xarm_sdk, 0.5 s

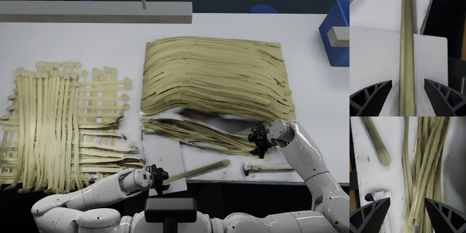R 360 -380 148, 3 26 -97, 99 -14 0, 49. L 213 37 38, 14 -48 -87, -96 -29 0, 56. Camera 56 -13 1200, 40 1 -92, 1 -100 -1
right.set_servo_cartesian([360.0, -380.0, 148.1, -179.9, -14.9, 81.8])
right.set_gripper_position(462)
left.set_servo_cartesian([212.5, 36.7, 38.2, 179.8, -29.9, -72.8])
left.set_gripper_position(529)

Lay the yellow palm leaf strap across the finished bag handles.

right.set_servo_cartesian([360.0, -380.0, 148.0, -180.0, -14.9, 81.7])
right.set_gripper_position(473)
left.set_servo_cartesian([213.6, 37.0, 30.6, 179.9, -30.0, -73.0])
left.set_gripper_position(474)
